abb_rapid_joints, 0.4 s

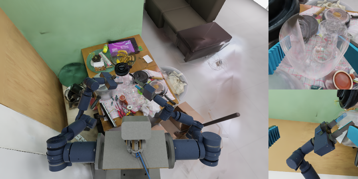R joints 131 -79 25 105 -11 -32 -45, 482 -27 375, 66 75 0, 8 -7 -99, 92. L joints -127 -100 112 -89 -32 78 25, 599 114 250, 42 -69 -59, -85 -52 1, 63. Camera -85 18 1288, 49 -3 -87, -2 -100 2
T_ROB_R: MoveAbsJ [131.3,-78.8,25.1,104.7,-11.5,-31.8,-44.8], vmax, fine, tool0;
T_ROB_R: g_MoveTo 91.9;
T_ROB_L: MoveAbsJ [-126.6,-100.2,111.7,-88.9,-32.0,78.1,24.8], vmax, fine, tool0;
T_ROB_L: g_MoveTo 63.3;

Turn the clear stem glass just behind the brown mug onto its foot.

T_ROB_R: MoveAbsJ [136.5,-74.3,18.4,104.8,-19.3,-31.8,-55.3], vmax, fine, tool0;
T_ROB_R: g_MoveTo 92.0;
T_ROB_L: MoveAbsJ [-124.6,-100.1,112.0,-87.9,-31.5,75.9,26.6], vmax, fine, tool0;
T_ROB_L: g_MoveTo 23.1;
